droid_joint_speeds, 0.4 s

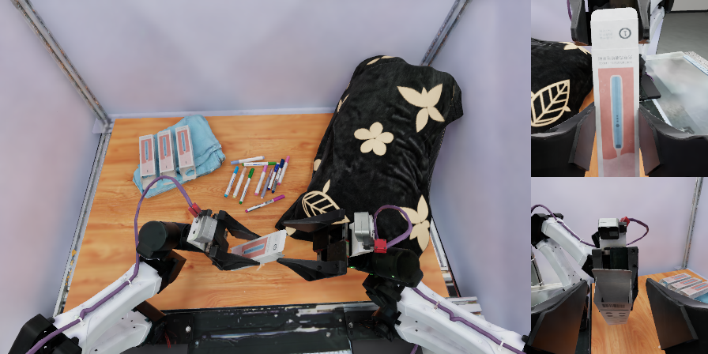R joints 45 48 21 58 -32 18, 135 -30 344, 15 89 43, 99 -15 -2, 68. L joints -32 63 24 61 67 -20, 137 31 273, -18 -97 14, -98 18 2, 48. Camera -34 21 902, 49 -2 -87, -2 -100 1

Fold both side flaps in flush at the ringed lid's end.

[0.00, 0.00, 0.01, -0.01, 0.01, 0.00, 0.22, 0.00, 0.01, -0.01, 0.04, -0.01, -0.04, 0.58]
